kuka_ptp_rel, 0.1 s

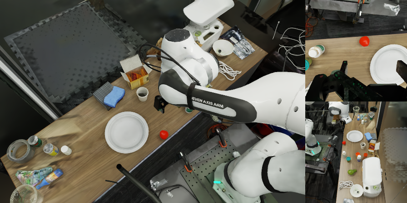R joints 9 -26 8 -144 9 111 4, 346 130 274, -14 6 -99, -11 99 8, 83. Camera 55 379 1046, 40 -23 -89, -50 -87 -1

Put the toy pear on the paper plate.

PTP_REL {A1 -0.84, A2 0.63, A3 -0.78, A4 -0.44, A5 -0.89, A6 1.41, A7 -0.97}
